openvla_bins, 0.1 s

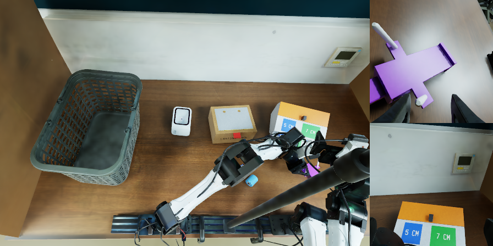R 499 48 730, 21 -78 58, 98 15 -15, 100. L 514 200 940, 76 58 29, -11 55 -83, 38. Camera 940, 4 -54 -84

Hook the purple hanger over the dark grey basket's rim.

128 128 128 128 128 128 255 129 129 128 128 128 128 95
